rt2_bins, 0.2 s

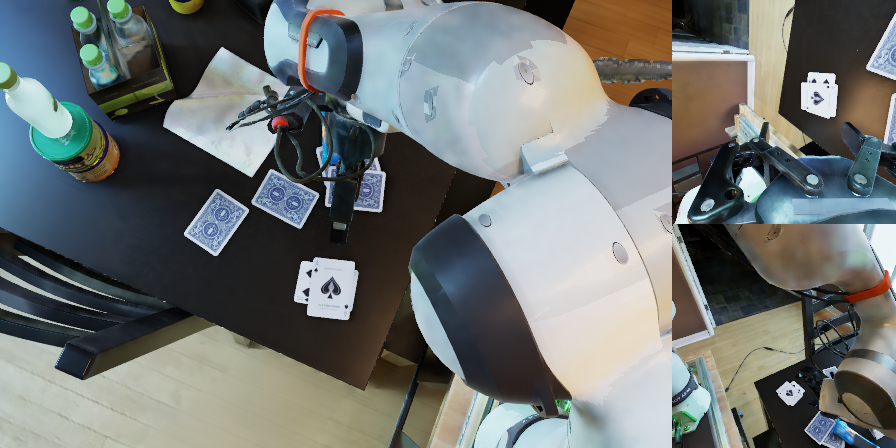R 342 -186 122, -15 75 -65, 11 -64 -76, 88. Camera 276 -8 1018, 8 -20 -98, -93 -36 0

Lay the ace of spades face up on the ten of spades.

1 128 128 128 128 128 128 1
